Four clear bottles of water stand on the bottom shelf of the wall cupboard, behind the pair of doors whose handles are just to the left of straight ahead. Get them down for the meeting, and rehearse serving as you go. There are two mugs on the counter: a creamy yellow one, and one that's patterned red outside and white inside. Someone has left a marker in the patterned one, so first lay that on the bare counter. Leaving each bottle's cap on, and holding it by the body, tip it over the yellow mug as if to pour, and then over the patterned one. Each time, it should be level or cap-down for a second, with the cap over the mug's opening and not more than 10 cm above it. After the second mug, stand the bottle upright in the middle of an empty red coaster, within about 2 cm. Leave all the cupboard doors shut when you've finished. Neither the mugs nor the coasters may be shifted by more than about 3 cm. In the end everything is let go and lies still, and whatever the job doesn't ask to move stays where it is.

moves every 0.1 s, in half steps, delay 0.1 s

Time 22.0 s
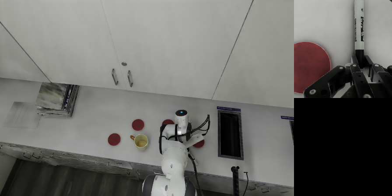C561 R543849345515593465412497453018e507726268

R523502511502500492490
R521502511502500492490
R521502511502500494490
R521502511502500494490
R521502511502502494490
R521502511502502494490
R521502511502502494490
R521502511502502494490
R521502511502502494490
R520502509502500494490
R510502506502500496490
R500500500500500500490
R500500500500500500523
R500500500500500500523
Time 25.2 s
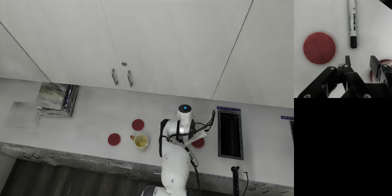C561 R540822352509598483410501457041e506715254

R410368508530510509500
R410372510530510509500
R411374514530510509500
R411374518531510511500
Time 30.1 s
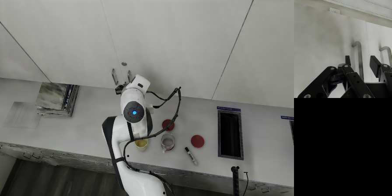C561 R465702387485563576402500480041e495703227

R495494518504500500460
R495492512504500500462
R494492510504500502472
R494492510502500502481
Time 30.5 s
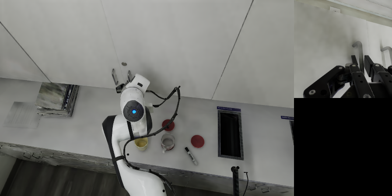C561 R465703388485563576402500480015e495704228

R496496510502500502490
R498496510502500502492
R498496510502500502492
R498496510502500502492
R498496510
R498496510
R498494510
R498496510
R497494488502498502492
R496496464502496502492
R495496434502492502492
R496496404502490502492
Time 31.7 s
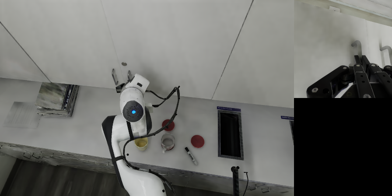C561 R464702388485562577402500480009e495703227

R497496388502488500492
R500496372500488500492
R506496364502486500492
R510496357502486502492
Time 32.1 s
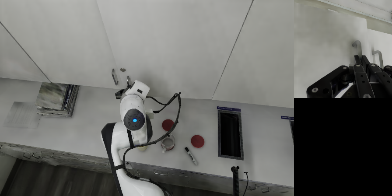C561 R464702378482563576403500477009e496702219

R511496377502488502492
R517494377502488502492
R521494377502488502492
R526494371502486502492
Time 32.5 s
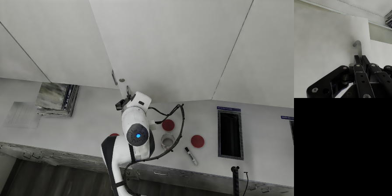C561 R465702365480562575404500474009e497702206

R525494387502488502492
R531494383502488502492
R537494380502486502492
R541494376502486502492
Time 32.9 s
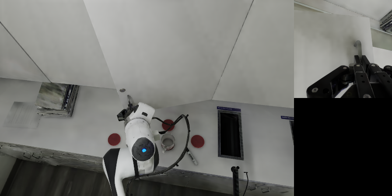C561 R467702353477563574405501470009e500704194

R537494392502488502492
R545494390502488502492
R549494390504486504492
R555494385504486504492
